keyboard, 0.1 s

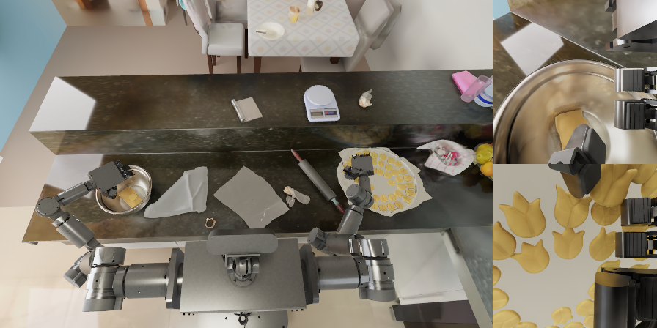R 613 1217 666, 24 97 -5, -61 11 -79, 28, tips -59 -72 132, -66 -109 132, -40 -120 126, -6 -90 63. L -563 1063 524, -37 93 8, 35 6 94, 23, tips -57 92 119, -57 117 115, -35 143 124, -11 105 32. Camera 1257, 1 86 51, 100 -2 0

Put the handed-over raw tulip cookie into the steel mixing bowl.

R> x1
